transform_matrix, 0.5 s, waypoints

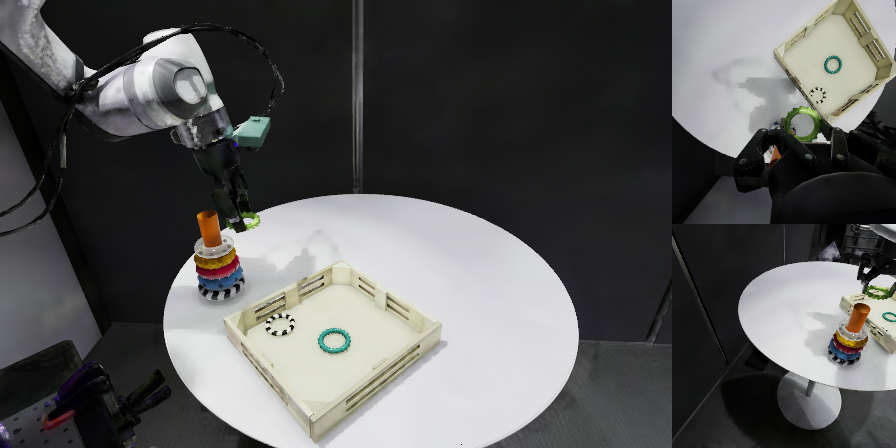R 527 120 197, 16 -18 -97, -67 -74 2, 65. Camera 191 -506 568, 60 64 -49, 72 -69 -2
matrix: 0.721 -0.673 0.163 0.527 -0.650 -0.739 -0.177 0.120 0.239 0.022 -0.971 0.197; gripper: 0.065

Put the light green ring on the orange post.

matrix: 0.610 -0.771 0.183 0.493 -0.736 -0.637 -0.229 0.204 0.293 0.005 -0.956 0.216; gripper: 0.043
